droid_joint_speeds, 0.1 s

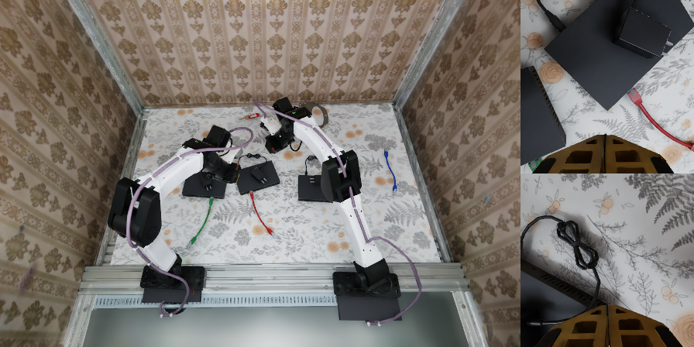R joints 25 146 136 -61 -19 -11, 474 3 68, 11 42 -90, 67 -70 -25, 0. L joints -26 96 71 -48 13 -5, 318 129 113, 17 -31 -93, -35 -91 24, 0. Camera -161 -9 975, 50 5 -86, 4 -100 -3

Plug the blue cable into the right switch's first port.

[0.00, -0.03, -0.16, 0.16, 0.00, 0.00, 1.00, 0.00, 0.00, 0.00, 0.00, 0.00, 0.00, 1.00]
